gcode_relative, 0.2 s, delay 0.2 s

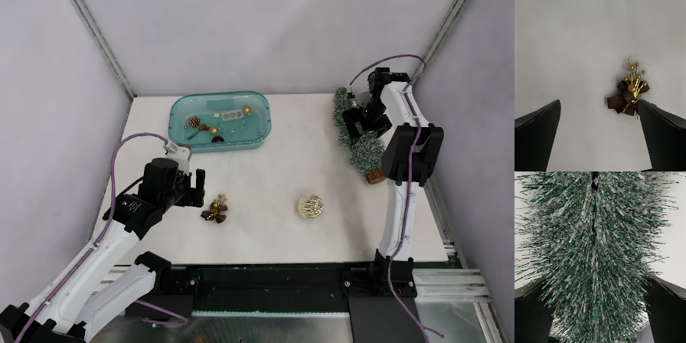R 466 -337 74, 13 6 -99, 32 -95 -1, 84. L 231 231 154, 73 -12 -67, -17 -99 0, 83. Camera -125 11 855, 51 3 -86, 1 -100 -3

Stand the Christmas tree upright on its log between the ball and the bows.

T1 G91 G1 X-0.2 Y-0.1 Z-0.2 A0.0 B0.1 C0.0 S84.4
T2 G91 G1 X0.0 Y0.0 Z0.0 A0.0 B0.0 C0.0 S84.1
